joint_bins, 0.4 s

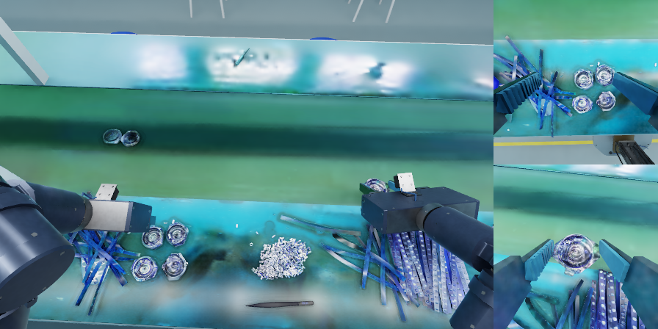R joints 132 -100 20 85 -2 -89 -117, 495 -99 88, 68 9 -72, 14 -99 1, 58. L joints -108 -77 116 -134 -17 129 -36, 392 421 111, 27 -2 -96, -2 -100 1, 92. Camera 233 179 621, 50 2 -87, 4 -100 0

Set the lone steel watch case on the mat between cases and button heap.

129 111 108 121 147 153 101 49 128 128 128 128 128 128 128 254
